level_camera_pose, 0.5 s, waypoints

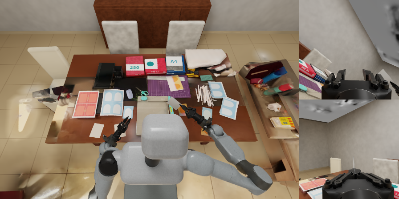R 232 1019 529, -76 -7 64, 64 0 76, 2. L -163 1124 463, 57 -28 77, 50 -62 -60, 46. Camera 1398, 0 87 49, 100 0 0
R558755382424493564564500576002 L459781366557472577550438440046

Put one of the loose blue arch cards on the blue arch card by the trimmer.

R529746389411476539526542587000 L474775371559444558515437424044
